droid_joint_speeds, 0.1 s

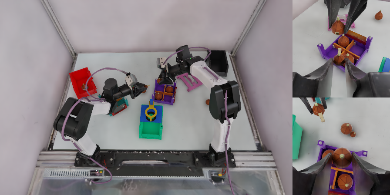R joints 20 115 95 -40 -53 -60, 402 -37 161, 1 85 -52, 99 4 9, 33. L joints -20 96 37 53 42 7, 355 52 165, 45 -89 -6, -89 -45 -5, 18. Camera -174 13 968, 50 3 -87, 1 -100 -3

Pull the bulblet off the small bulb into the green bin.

[0.00, 0.00, 0.00, 0.00, 0.00, 0.00, 1.00, -0.12, -1.54, -0.57, -1.73, -0.46, 0.08, 1.00]
